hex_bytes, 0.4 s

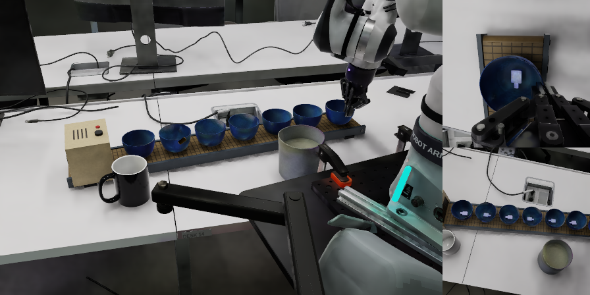R 366 579 1093, -6 99 15, 29 16 -94, 4. Camera 667, 0 54 84, 100 0 0

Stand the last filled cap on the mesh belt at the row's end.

7FF7F7805800800800FF6
